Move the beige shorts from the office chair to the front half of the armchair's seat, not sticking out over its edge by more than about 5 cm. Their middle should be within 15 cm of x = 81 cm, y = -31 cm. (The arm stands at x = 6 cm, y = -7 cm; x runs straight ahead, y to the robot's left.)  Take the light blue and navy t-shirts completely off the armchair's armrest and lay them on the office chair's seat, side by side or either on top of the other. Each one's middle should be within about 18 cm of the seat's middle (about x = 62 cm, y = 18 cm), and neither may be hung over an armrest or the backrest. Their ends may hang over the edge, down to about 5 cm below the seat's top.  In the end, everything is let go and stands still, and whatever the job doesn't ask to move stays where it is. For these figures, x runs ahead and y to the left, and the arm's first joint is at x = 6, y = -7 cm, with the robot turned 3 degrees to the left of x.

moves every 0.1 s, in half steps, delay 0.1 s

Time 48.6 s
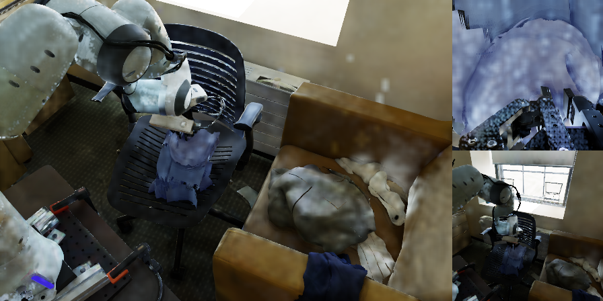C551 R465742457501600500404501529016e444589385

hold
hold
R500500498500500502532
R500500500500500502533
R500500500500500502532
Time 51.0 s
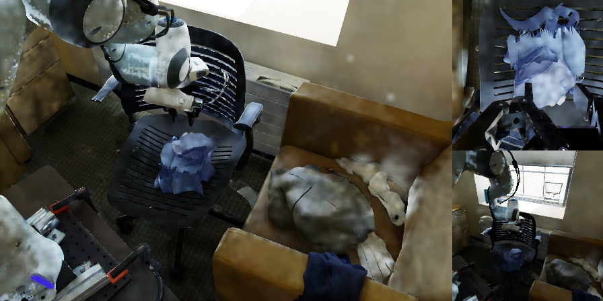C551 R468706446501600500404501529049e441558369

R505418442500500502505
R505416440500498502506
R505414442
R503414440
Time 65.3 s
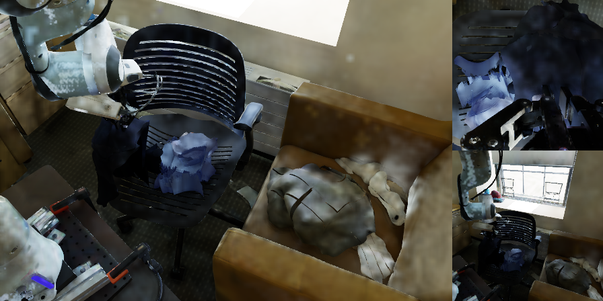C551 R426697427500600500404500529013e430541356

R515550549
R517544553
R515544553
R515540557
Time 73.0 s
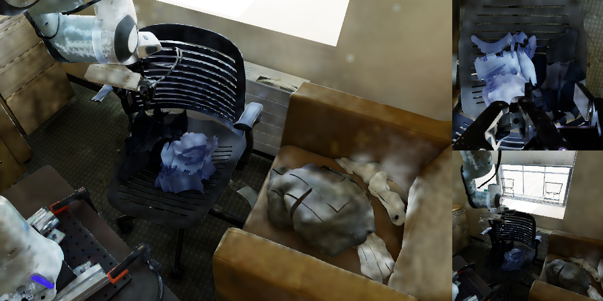C551 R438682438500600501404500529050e428538352

hold
hold
hold
hold
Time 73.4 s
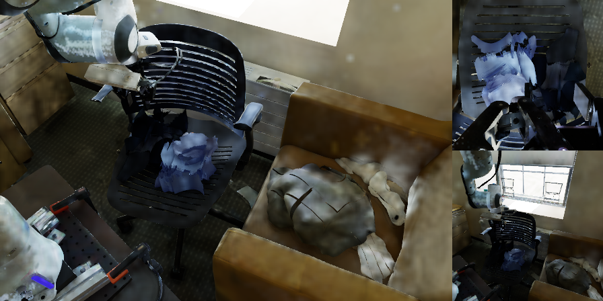C551 R438682438500600501404500529050e428538352

done
